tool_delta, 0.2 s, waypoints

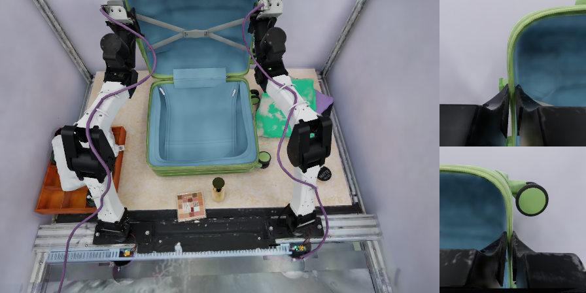R 127 504 770, -9 -40 91, 100 0 9, 7. L -276 513 750, -1 -40 92, 100 -1 1, 7. Camera 956, 1 89 46, 100 -1 0

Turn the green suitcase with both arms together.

R510497440497497499493 L511500438504496504493
